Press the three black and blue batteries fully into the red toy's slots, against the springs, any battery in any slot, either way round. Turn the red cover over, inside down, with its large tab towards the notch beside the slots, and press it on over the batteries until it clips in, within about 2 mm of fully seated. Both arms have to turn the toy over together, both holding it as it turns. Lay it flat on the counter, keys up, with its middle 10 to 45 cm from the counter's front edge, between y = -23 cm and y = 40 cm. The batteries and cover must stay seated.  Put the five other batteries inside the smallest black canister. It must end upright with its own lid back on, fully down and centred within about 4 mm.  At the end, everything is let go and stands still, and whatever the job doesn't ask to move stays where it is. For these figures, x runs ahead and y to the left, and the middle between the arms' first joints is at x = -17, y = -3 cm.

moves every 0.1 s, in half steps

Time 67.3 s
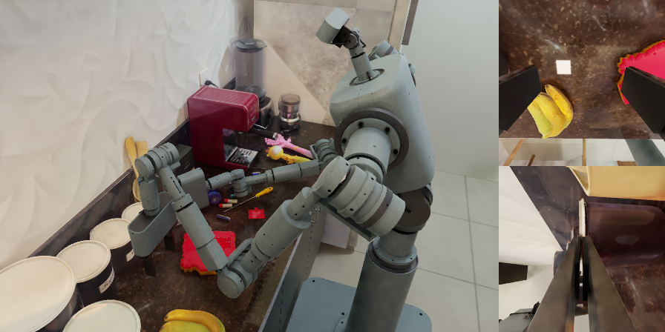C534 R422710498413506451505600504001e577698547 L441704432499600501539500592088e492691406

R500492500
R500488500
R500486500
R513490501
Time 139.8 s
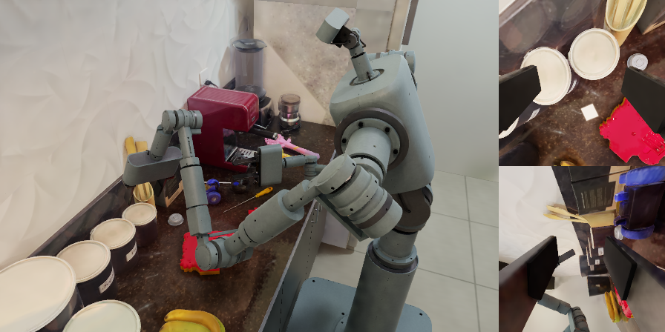C534 R489706544405496470501599484050e641701528 L420685480461591516575521563089e478677414

R560522536504504490500e543482484
R522508512e515494494
R503504503
hold
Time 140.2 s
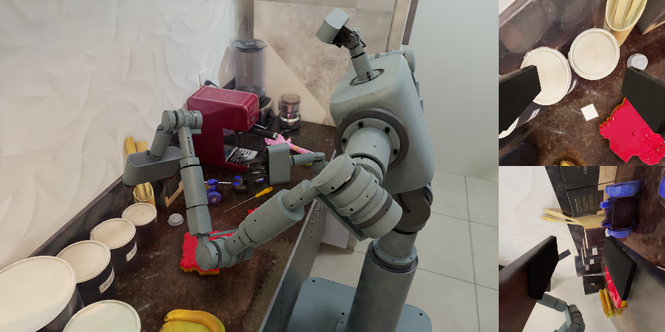C534 R495708547404500470505599485050e646699527 L420685480461591516575521563089e478677414

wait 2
R503502501509500501500e503500503
R512512508530496499500e513506521
R522526517555490497500e523516545
R530538531579486498500e532520567
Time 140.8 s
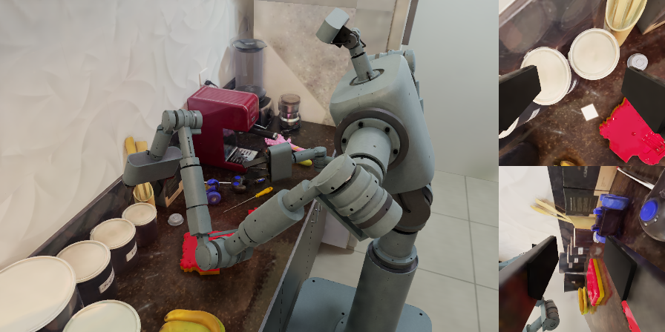C534 R498712550406511468506598517050e649701534 L420685480461591516575521563089e478677414

R539544547595482495500e540520581
R546546565606480495500e542518593
R548540580609480496500e544512597
R547532589606478495500e542506597
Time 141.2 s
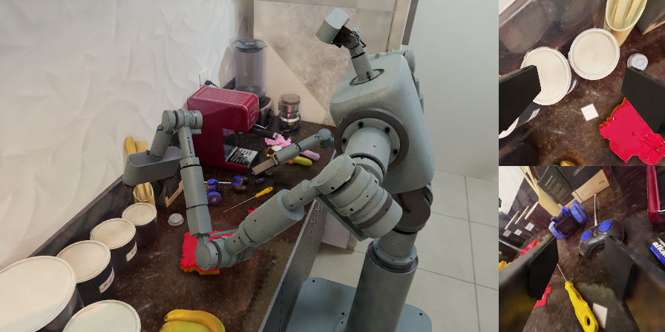C534 R508721565412539474500555583050e657704552 L420685480461591516575521563089e478677414

R542520593597478495500e535502591
R536508587583484496500e530496578
R526498569564488498500e524494559
R514496540536492498500e511498537
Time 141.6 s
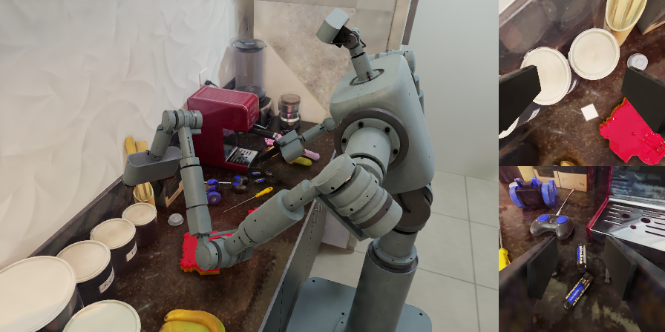C534 R514722581415552490490503599050e663704567 L420685480461591516575521563089e478677414

R505498513513496499500e503500514
hold
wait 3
L499502498500498500500e500502500
L502508495503490497500e504506500
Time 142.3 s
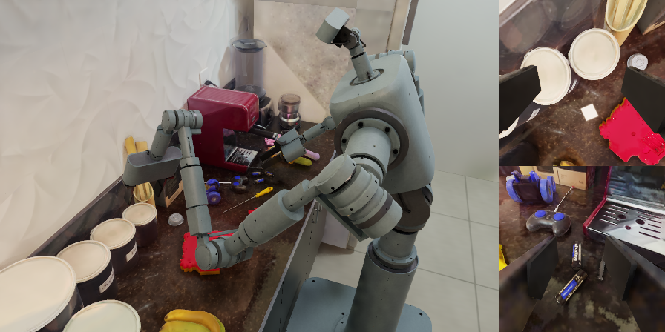C534 R515722582415552491489500599050e664704569 L420685479461591516574520564089e478678414

L506514489506482493500e510510503
L509520485507474491500e515516505
L511530480510464487500e520520507
L514534477512458487500e526524506
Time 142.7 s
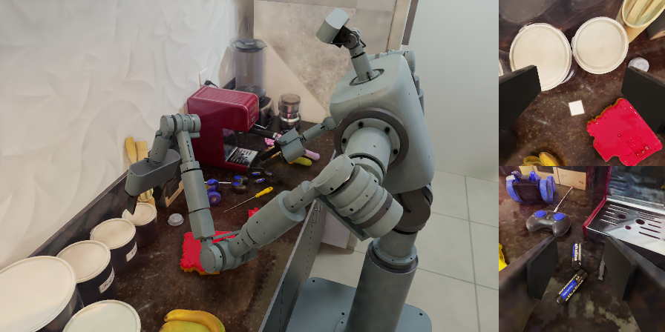C534 R515722582415552491489500599050e664704569 L421690475465593513558511581089e481681414

L519540473513454484500e529528508
L525544470512448482500e532528509
L528548467511444480500e534528510
L531550466511442480500e536530509
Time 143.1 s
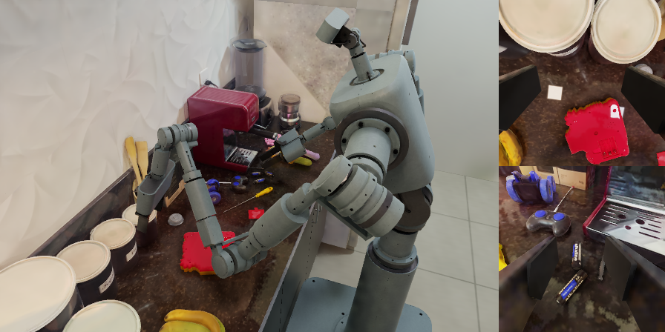C534 R515722582415552491489500599050e664704569 L427700468473596508520497598089e488687416

L535550464509438479500e538530508
L537552463507438480500e541528509
L539552462507440480500e542528507
L541548464505442481500e539526506
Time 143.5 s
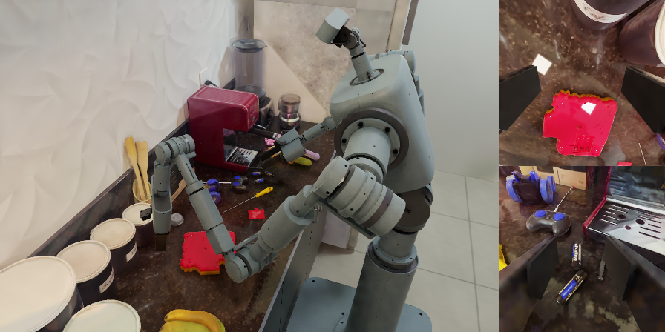C534 R515722582415552491489500599050e664704569 L435710459485599504472492596089e497693418

L540546466502444484500e539524506
L539542469500448485500e537522506
L538538471500454485500e533518506
L533532476499460487500e528516504
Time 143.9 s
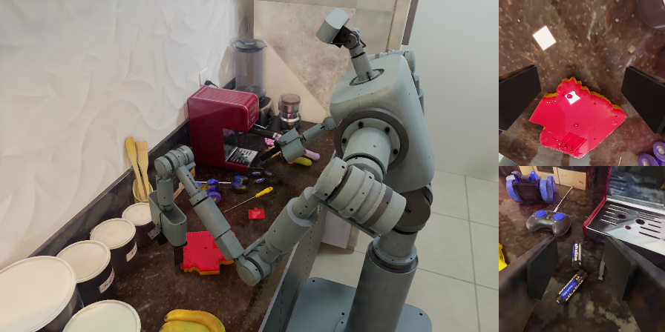C534 R515722582415552491489500599050e664704569 L442718453494600501440496580089e503696419

L528526480498468490500e523512503
L521518487500478494500e519508503
L512510493498488496500e512506502
L505504496e503502501
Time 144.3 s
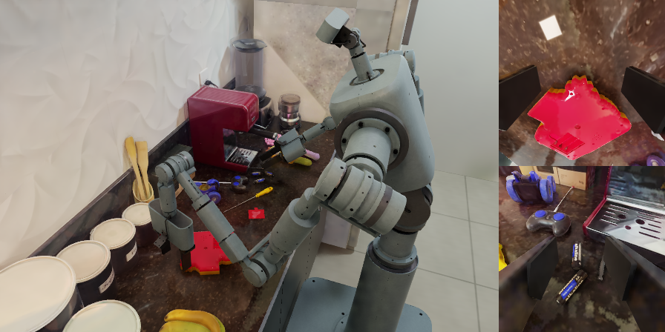C534 R515722582415552491489500599050e664704569 L446722450500600499427500568089e507698419

hold
hold
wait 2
L503512501500498500482
L506524504500498500482
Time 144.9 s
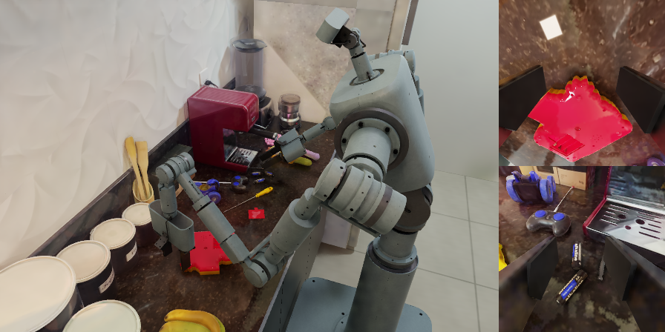C534 R515722582415552491489500599050e664704569 L447723450500600499426500567075e508699419

L510528504500500500494
L510526503e506510474
L507522501e499508472
L504522500
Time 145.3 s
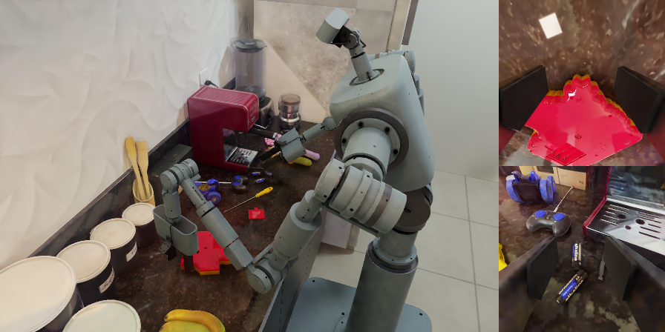C534 R515722582415552491489500599050e664704569 L449729451500600500426500567072e510701416

L506524504
L507524506
L506522504e501506480
L506520504e497504477
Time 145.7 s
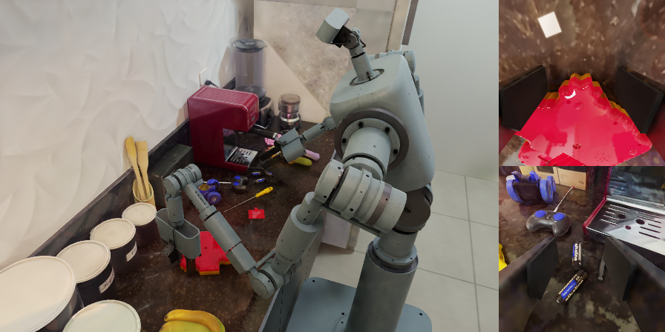C534 R515722582415552491489500599050e664704569 L450734453500600500426500567072e512702413

L503518501
L503516503
L503508501500500500460
L502502499500500500460
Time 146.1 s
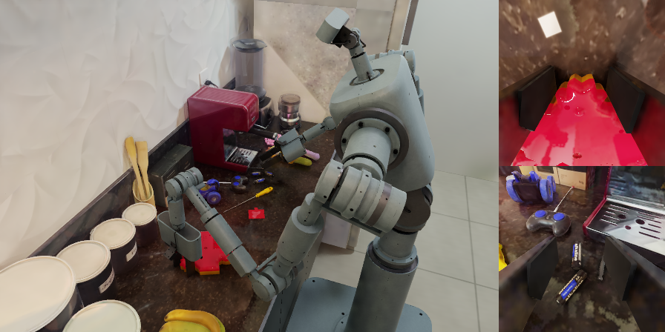C534 R515722582415552491489500599050e664704569 L451736453500600500426500567051e513703412

L500500500500500500460
L500500500500500500460
L500500500500500500460
L499500498500498500460
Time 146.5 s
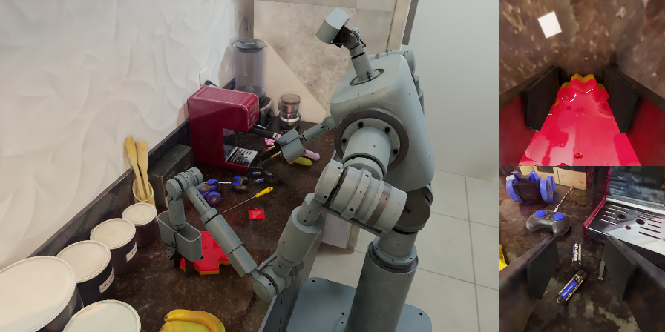C534 R515722582415552491489500599050e664704569 L451736453500600500426500567048e512703412

L500496500
L500490500
L498468501e478490498
L500448500e468486502
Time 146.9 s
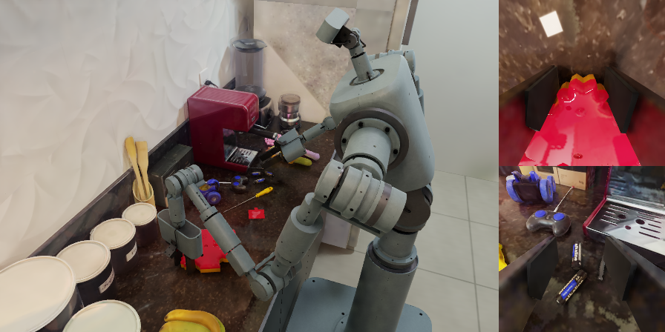C534 R515722582415552491489500599050e664704569 L452734453501600499425501566048e511703412

L496466502
L496492502
hold
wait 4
L511502506e504502498
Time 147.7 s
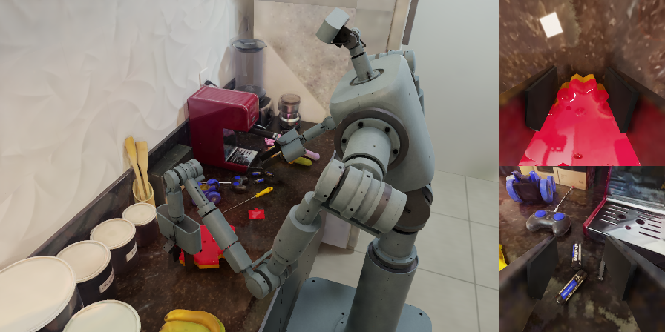C534 R515722582415552491489500599050e664704569 L451729453500600499425501567048e509701412

L547506524498498501490e517510495
L587510542e533518491
L616512550498498501490e542524487
L627512547500496500490e547524487
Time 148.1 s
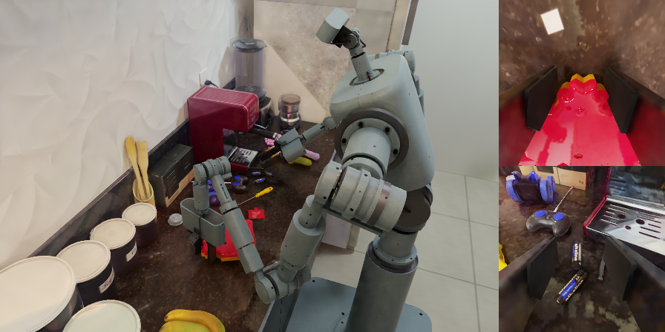C534 R515722582415552491489500599050e664704569 L470730462499600499423500564048e515705410

L615512537503498497490e543520489
L576506521e527512493
L530502505e511504495
L505502502
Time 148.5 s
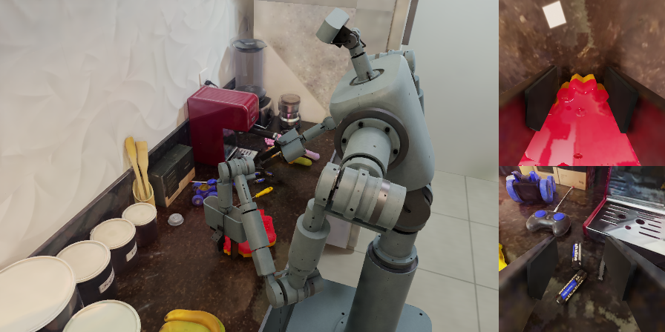C534 R515722582415552491489500599050e664704569 L484732466501600500423501564048e521707409

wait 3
L500502500
hold
L500504500
L502506499
L502506499
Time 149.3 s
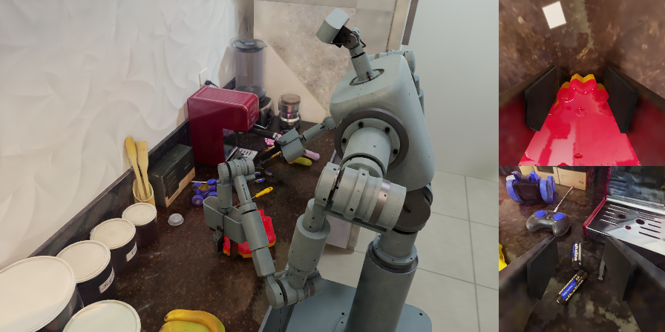C534 R515722582415552491489500599050e664704569 L484732466501600499423501564048e521707409

L500504500
L500504500
hold
L500504500
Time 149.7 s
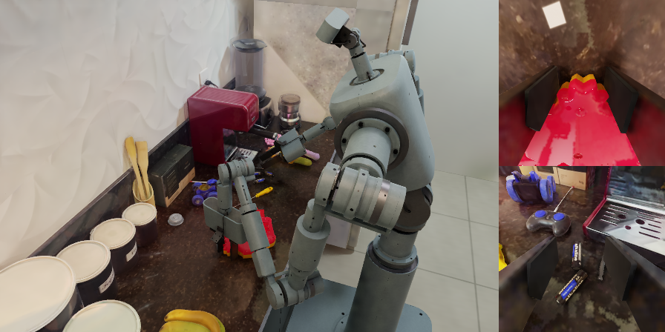C534 R515722582415552491489500599050e664704569 L484733466501600500423501564048e521708408

L500506500
L500506500
hold
L500504500
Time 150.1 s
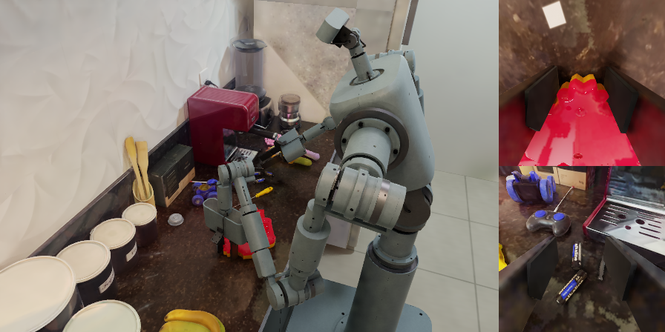C534 R515722582415552491489500599050e664704569 L484734466501600500423501563048e521708408

L500504500
L500504500
L500504500
L500504500
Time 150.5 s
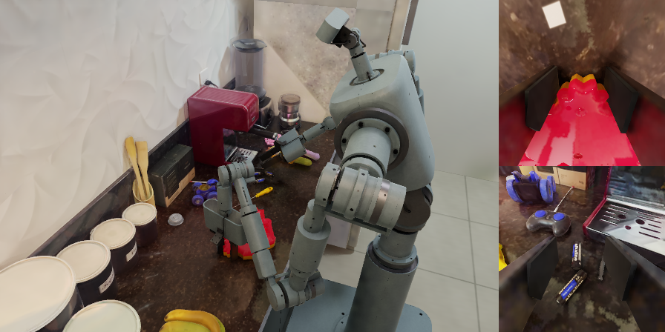C534 R515722582415552491489500599050e664704569 L484735466501600499423501563048e521708407

L500506500
L500506500
hold
hold
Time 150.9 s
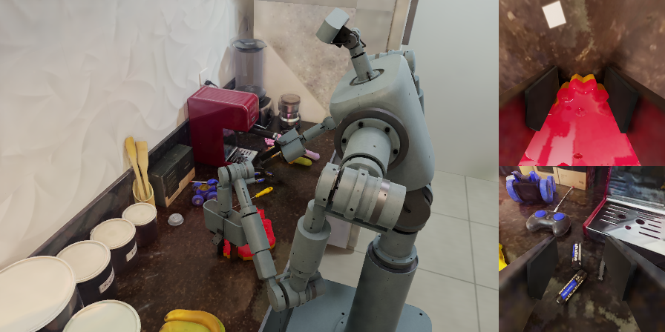C534 R515722582415552491489500599050e664704568 L484736466501600499423501563048e522708407

hold
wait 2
R495504498500500500481
R489510494500500500481
R486510493500500500494
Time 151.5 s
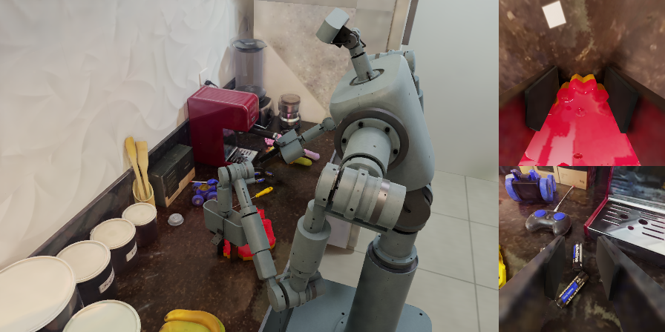C534 R513723581415553491489500599033e663704568 L484736466501600499423501563048e522708407

R486512493
R487512495
R487510495
R486510493
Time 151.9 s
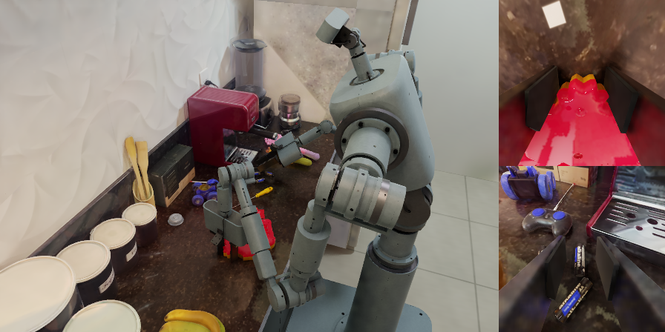C534 R511726580415553491489500599032e660705567 L484736466501600499423501563048e522708407

R489508494
R497510497
R500512500
R500512500
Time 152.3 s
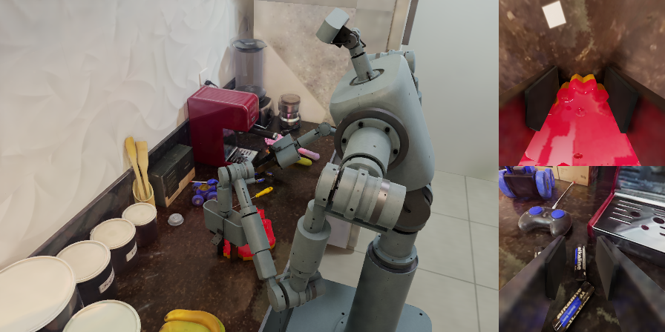C534 R509727580415552491489499599032e659705566 L484736466501600499423501563048e522708407

R500510500
R500510500
R500510500
R501508497
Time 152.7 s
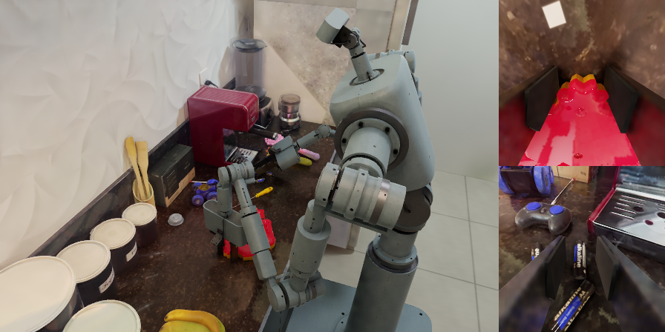C534 R509729580415552491489499599032e660705567 L484736466501600499423501563048e522708407

R499506498
R500506500
R500506500
R500506500
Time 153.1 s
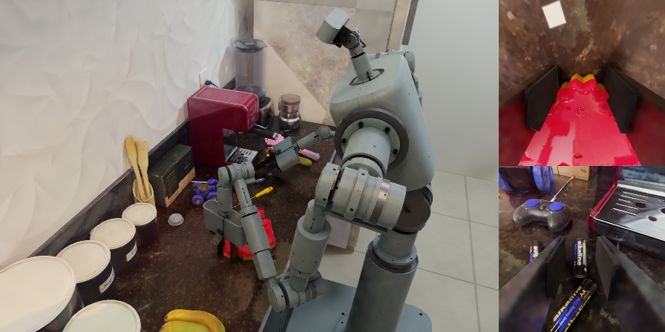C534 R509731580415552491489499599032e660705567 L484736466501600499423501563048e522708407

R500506500
R500506500
R500506500
R500504500
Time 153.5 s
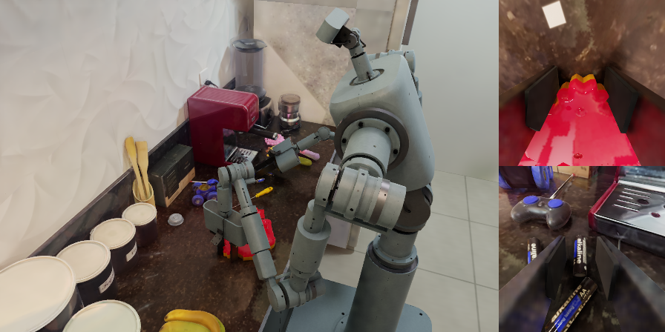C534 R509732580415552491489499599032e660705567 L484736466501600499423501563048e522708407

R500504500
R500504500
R502506499e498500490
R502506499e498500490
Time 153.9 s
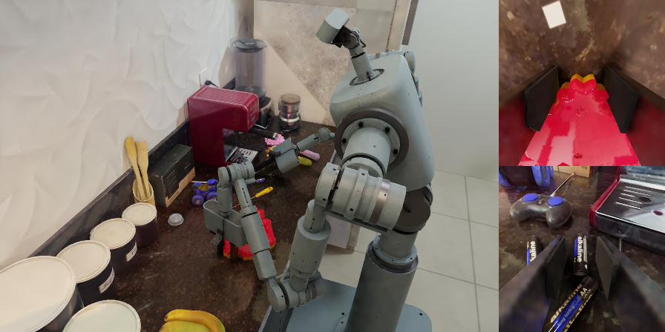C534 R509733580415552491489499599032e660705566 L484736466501600499423501563048e522708407

R499504498
R499506498
R500506500
R500506500
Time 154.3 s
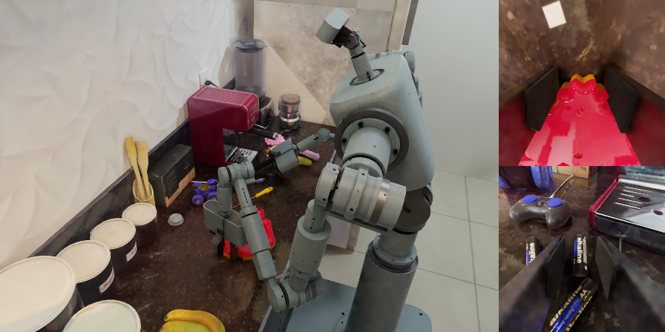C534 R509733580415551491489500599032e660705566 L484736466501600499423501563048e522708407

R500500500
R500500500
R500500500
R503498501
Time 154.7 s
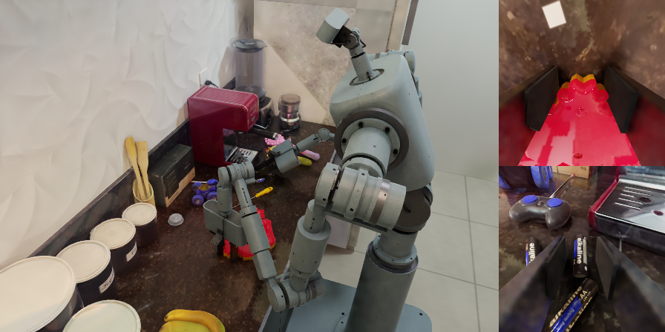C534 R509733580415552491489500599032e660705566 L484736466501600499423501563048e522708407

hold
R500500500
hold
R500500500500500500468
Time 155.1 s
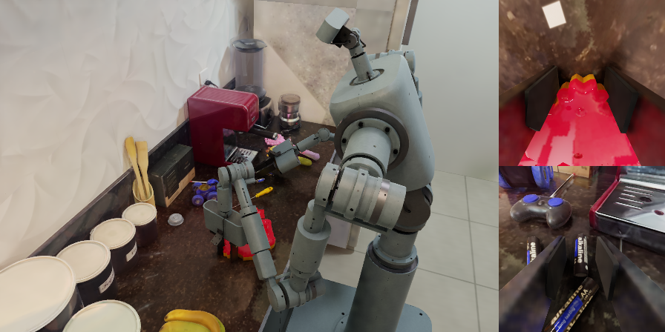C534 R509733579415552491489500599023e660705566 L484736466501600499423501563048e522708407

R500500500500500500468
R500500500500500500486
R502500499500500500488
R500500500500500500488
R500500500500500500488
R500486500
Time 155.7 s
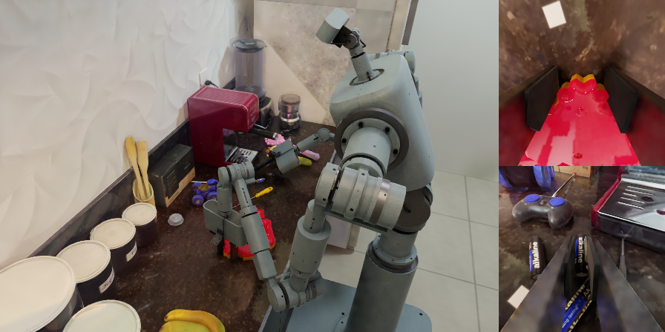C534 R509733579415552490489500599013e661705565 L484736466501600499423501563048e522708407

R500472500
R514454503
R529440503
R518462501
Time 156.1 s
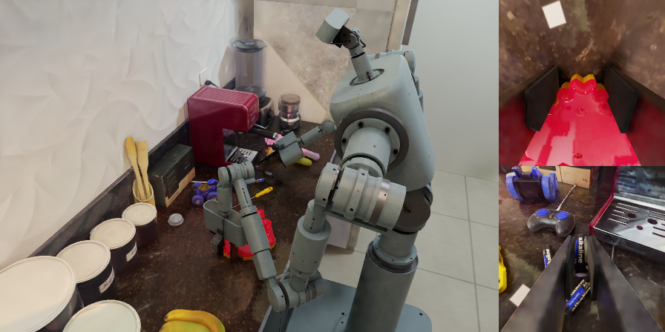C534 R513723579415552491489499599013e662704565 L484736466501600499423501563048e522708407

R503494503
hold
hold
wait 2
R498500490497500499490e497502497
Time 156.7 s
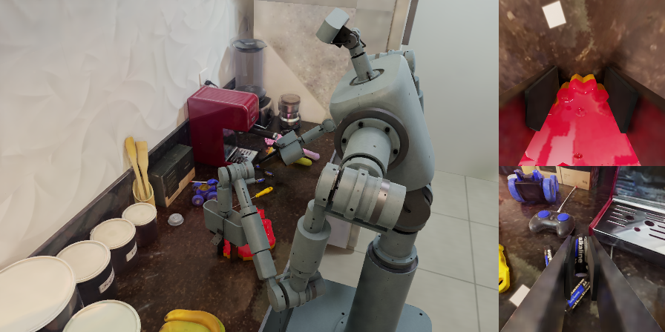C534 R513723579415552491489500599013e661705565 L484736466501600499423501563048e522708407

R489502463492498497490e485506495
R477502429487492495490e469512493
R468500396482488492490e451518492
R464496370478488489490e437522489
